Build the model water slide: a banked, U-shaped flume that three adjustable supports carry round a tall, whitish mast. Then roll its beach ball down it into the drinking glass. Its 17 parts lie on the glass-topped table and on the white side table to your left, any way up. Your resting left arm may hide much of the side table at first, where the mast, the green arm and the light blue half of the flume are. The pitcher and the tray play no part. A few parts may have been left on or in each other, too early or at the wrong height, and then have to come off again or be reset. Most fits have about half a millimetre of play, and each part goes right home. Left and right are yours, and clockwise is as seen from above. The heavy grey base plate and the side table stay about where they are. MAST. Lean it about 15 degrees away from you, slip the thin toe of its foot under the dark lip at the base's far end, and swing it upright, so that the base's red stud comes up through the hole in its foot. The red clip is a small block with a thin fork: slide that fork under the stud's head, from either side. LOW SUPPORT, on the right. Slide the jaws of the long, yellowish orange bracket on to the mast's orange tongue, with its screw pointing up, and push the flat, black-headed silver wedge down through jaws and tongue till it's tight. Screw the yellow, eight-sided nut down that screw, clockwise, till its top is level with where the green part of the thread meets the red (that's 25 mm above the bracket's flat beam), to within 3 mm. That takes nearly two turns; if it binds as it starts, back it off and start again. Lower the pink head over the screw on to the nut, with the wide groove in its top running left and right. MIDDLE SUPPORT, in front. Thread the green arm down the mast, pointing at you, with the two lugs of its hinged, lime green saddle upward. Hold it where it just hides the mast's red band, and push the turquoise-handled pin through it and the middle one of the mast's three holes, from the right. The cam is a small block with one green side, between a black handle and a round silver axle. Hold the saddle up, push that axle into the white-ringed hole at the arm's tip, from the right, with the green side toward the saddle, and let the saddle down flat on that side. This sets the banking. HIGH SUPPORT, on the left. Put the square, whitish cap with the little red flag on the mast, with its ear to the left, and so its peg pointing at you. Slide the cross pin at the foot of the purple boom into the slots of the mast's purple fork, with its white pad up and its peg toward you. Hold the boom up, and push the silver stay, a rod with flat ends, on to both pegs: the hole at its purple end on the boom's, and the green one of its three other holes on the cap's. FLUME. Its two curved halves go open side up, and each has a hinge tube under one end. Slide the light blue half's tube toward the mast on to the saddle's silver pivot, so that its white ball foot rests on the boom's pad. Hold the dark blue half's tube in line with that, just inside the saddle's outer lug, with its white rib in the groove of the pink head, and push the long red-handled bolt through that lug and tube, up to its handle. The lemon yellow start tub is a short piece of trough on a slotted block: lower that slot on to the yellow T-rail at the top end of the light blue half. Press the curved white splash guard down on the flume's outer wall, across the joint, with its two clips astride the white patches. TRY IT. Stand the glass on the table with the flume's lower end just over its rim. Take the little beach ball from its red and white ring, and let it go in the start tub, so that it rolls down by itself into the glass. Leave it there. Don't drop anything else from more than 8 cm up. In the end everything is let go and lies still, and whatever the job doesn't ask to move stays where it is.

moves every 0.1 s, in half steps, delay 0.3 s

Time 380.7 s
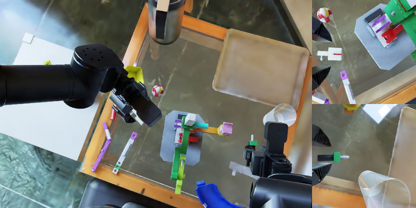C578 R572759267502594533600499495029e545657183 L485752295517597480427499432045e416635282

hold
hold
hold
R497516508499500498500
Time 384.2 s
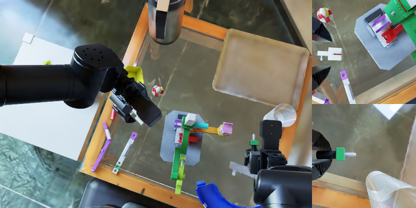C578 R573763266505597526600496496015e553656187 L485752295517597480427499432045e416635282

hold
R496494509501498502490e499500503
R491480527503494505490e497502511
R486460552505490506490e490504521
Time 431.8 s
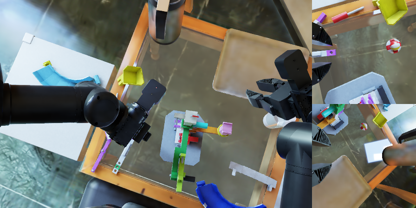C578 R560712304462585537579509560031e557656202 L483752283502600505581501442031e415640276

L492518493496492502500
L495514496496492502500
L495514496497492504500
L498514496499492503500
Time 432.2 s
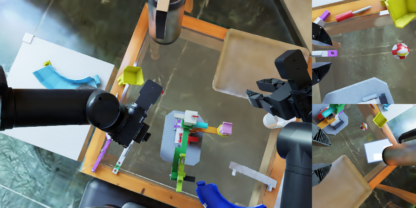C578 R560712304462585537579509560031e557656202 L482756282500600503585501448031e417642274

L496514493498492501500
L495508496
hold
hold
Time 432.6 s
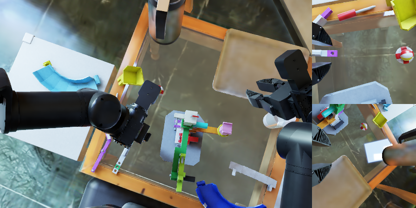C578 R560712304462585537579509560031e557656202 L481758281499600501588502453031e418643273

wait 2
L500516500
L500530500
L496530497
L495524498
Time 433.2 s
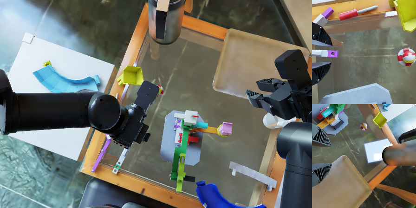C578 R560712304462585537579509560031e557656202 L481759281499600501589501454031e418643273

L496520500
L497518499
L496516497
L496516497
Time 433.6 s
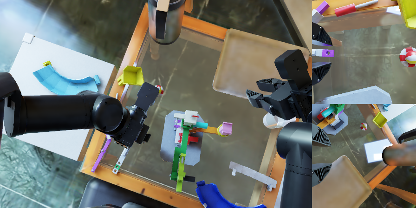C578 R560712304462585537579509560031e557656202 L481765281499600500589501454031e422645272

L497516499
L497514499
L497506499501502502469
L497502499501502502469
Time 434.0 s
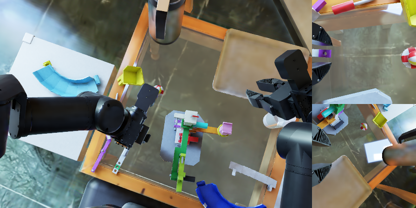C578 R560712304462585537579509560031e557656202 L481768281499600500589501454031e424646271

L499500498500502500478
L499500498500502500486
L497502499500500500486
L498502501500500500486
